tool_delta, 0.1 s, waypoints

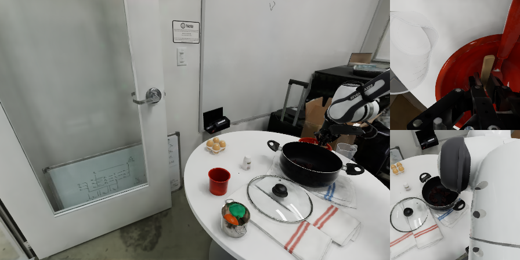R 683 531 860, 1 99 11, -100 0 5, 9. Camera 595, 1 46 89, 100 -2 0

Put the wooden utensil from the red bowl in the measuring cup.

R509481427508518470491
